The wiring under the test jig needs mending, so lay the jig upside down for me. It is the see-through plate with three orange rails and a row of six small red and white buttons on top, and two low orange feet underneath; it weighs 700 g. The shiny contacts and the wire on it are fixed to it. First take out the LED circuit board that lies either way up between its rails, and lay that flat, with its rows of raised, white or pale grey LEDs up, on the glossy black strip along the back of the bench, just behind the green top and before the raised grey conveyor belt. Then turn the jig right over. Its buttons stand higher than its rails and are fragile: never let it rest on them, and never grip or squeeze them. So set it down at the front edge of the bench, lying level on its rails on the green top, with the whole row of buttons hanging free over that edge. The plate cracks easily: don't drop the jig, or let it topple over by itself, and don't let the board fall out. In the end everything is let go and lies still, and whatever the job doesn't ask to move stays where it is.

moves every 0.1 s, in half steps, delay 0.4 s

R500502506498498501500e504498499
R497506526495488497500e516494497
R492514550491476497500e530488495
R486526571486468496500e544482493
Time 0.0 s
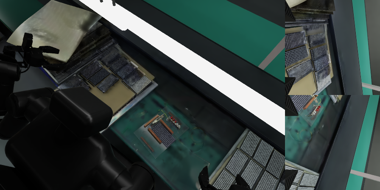C561 R573689278522559578597497475108e502703210 L397693416570557542552500414108e341697321

R476538587481460493500e554476492
R463550592479454494500e562468492
R450564592475450495500e567464493
R437576583474448495500e568460497
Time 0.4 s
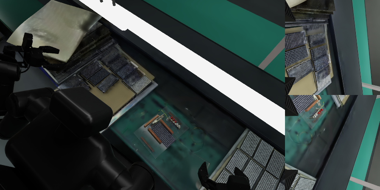C561 R573690285515562577599494486108e507700209 L397693416570557542552500414108e341697321

R427586570472448498500e566458499
R421594551473452500500e561456501
R422594532475456499500e553458503
R427590513475460501500e545462505
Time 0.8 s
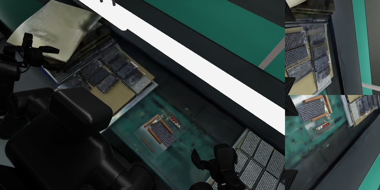C561 R565701304494573568597489521108e519694208 L397693416570557542552500414108e341697321

R437578500478468502500e539466505
R453558495484476501500e528474504
R471534494490486501500e515484502
R489514497e506494500
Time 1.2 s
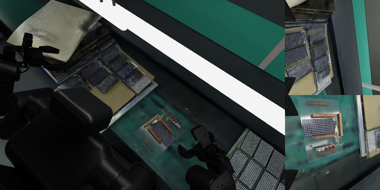C561 R550719313476584548585494553108e530686208 L397693416570557542552500414108e341697321

hold
hold
hold
hold
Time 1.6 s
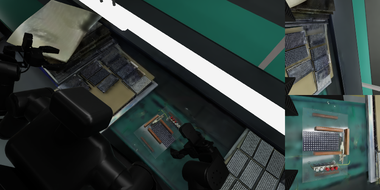C561 R542729313469588535576500565108e536681209 L397693416570557542552500414108e341697321

R499512504e496506501
R494544514e491516505
R482580522501502502500e486526510
R467600522e483532511
R461596518e483530511
R468566512e488520510
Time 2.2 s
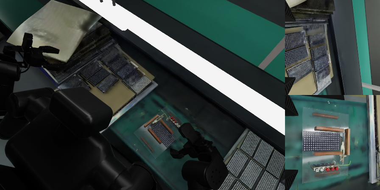C561 R542730313470589535576500565108e536681209 L397693416570557542552500414108e341697321

R483526505e495508504
R497504503
hold
hold
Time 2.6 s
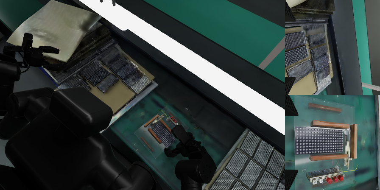C561 R537749318470588536577500564108e533687211 L397693416570557542552500414108e341697321

hold
R500504500499498498484
R500506500501498498484
R499504498502500499460
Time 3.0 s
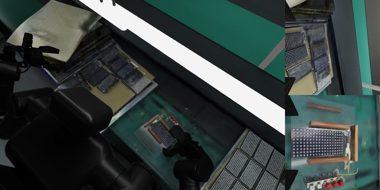C561 R536751318469588536576501565108e533688212 L397693416570557542552500414108e341697321

R501504496500500500460
R502500499500500500466
R502500499500500500482
R502500499500500500487
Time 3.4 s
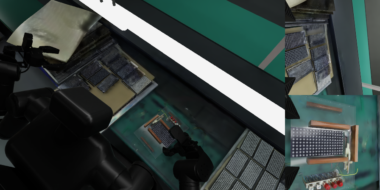C561 R535751319470588536576500565094e533688212 L397693416570557542552500414108e341697321

R502500499500500500487
R502500499500500500487
R502468499
R500436500
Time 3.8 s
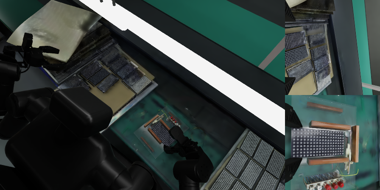C561 R535752318469588536576500565067e532688212 L397693416570557542552500414108e341697321

R502420508
R507420510
R521426523
R533430534
R550436548
R559442558
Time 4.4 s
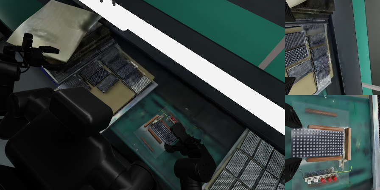C561 R536740318469588535576501565067e535686213 L397693416570557542552500414108e341697321

R566444562
R567442564
R565442564
R563442565
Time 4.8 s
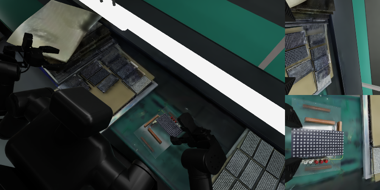C561 R541729324469588535576501565067e543683219 L397693416570557542552500414108e341697321

R539464541
R511486516e512484513
R496500501e506490500
hold
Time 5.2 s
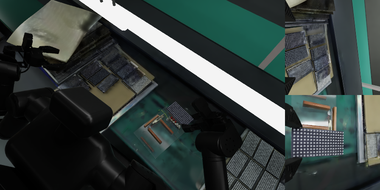C561 R556717337469588535576501565067e553678234 L397693416570557542552500414108e341697321

hold
hold
hold
hold
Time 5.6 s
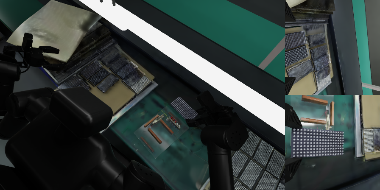C561 R559714340469588536576500565067e556675238 L397693416570557542552500414108e341697321

R507508510500504500490e500504506
R532534530503514503490e496518520
R560570553506526505490e489536534
R575606563504534505490e483546549
R573632564501536504490e478550559
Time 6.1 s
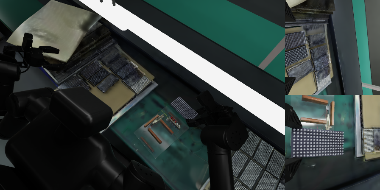C561 R560714340470588536576500565067e556675238 L397693416570557542552500414108e341697321

R564646554497534503490e475548562
R547642538494530502490e473542558
R530616524492522500490e477532549
R514574512494512500490e486518531
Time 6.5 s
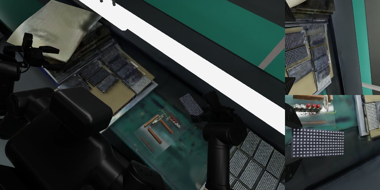C561 R571726350475586544586499551067e554681244 L397693416570557542552500414108e341697321

R504528507e495506512
R501504502
hold
hold
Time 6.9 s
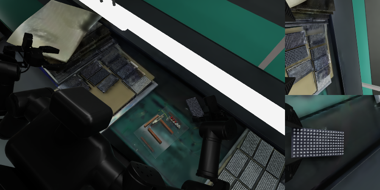C561 R582756359485588545595500531067e549690256 L397693416570557542552500414108e341697321

hold
R501506502
R500512500
R500516500
R499518498500502500490
R499512496500502500516
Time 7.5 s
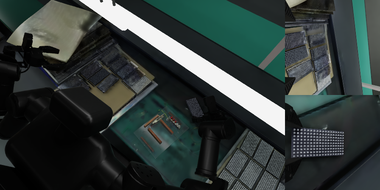C561 R583758359486588545595500530067e548691257 L397693416570557542552500414108e341697321

R499506496501500502516
R500500500501500502513
R501502498498502501506
hold
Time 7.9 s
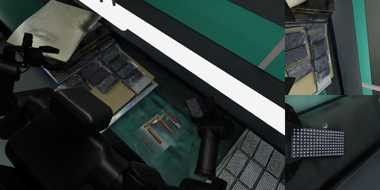C561 R583760360486588545596500529068e548692258 L397693416570557542552500414108e341697321

hold
hold
hold
R498464488
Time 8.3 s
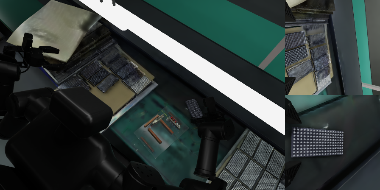C561 R583760359486588545596500529081e548691257 L397693416570557542552500414108e341697321

R498426478
R505406461502500499495
R504410444502500499495
R507416427499500498489
R508418421499500498491
R509418418499500498487
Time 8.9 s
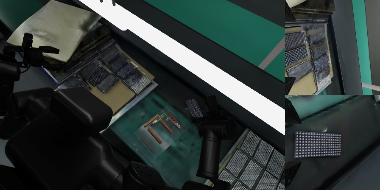C561 R582753357486588544596501529082e549690255 L397693416570557542552500414108e341697321

R508418416499500498490
R510418416499500498487
R510420416499502498491
R508420416499502498487
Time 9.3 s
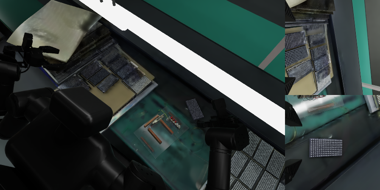C561 R583733342485588545596501529071e553681240 L397693416570557542552500414108e341697321

R506420415500500500491
R505454448500500500494
R508488483
R499502496
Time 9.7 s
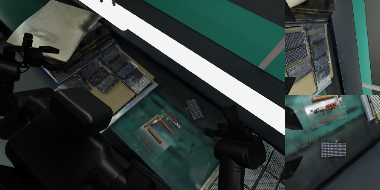C561 R584716325486588545596500529058e553672226 L397693416570557542552500414108e341697321

hold
hold
L501500502e499498502
L502498506501502504500e492492509
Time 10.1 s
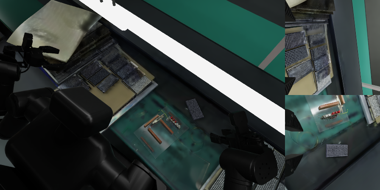C561 R584708317486588545596500529051e551668219 L397693416570557542552500414108e341697321

L503494512502504508500e484484517
L506492515503506510500e478474525
L512490519503508512500e472466533
L516488525504510513500e469458543
L521486527505512517500e467450551
L528486529506514519500e468442560
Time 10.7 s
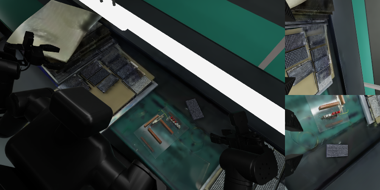C561 R585708317486588545596500529051e551667219 L397692417569559542550503413108e339694323

L540486530506518519500e472434569
L548490529504518522500e479428577
L559494528504520522500e487424583
L572496524504522522500e497420588
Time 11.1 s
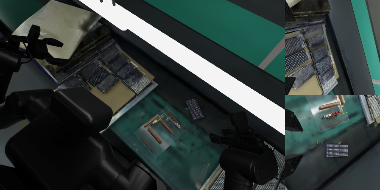C561 R585708317486588545596500529051e551667219 L400690422566564539544510411108e334687331

L583502519504524522500e511420595
L593508512504526522500e525422597
L603518503502528522500e540424599
L614528489502530520500e555428600
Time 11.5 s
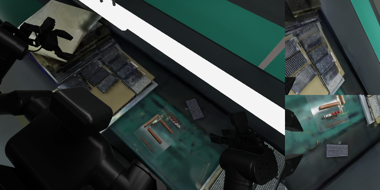C561 R584708317486588545596500529051e551667219 L413687428560573533527520406108e330670349

L622536476501530518500e570436596
L625544465499532519500e584444594
L629552449497532518500e597454588
L628560433496532516500e607466579
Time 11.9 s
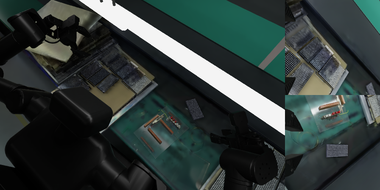C561 R584708317486588545596500529051e551667219 L431688431554580525508525404108e334656367

L624566417496532514500e614476568
L619570402493532512500e622488558
L611574390493532511500e627498548
L605574377492530509500e627508535
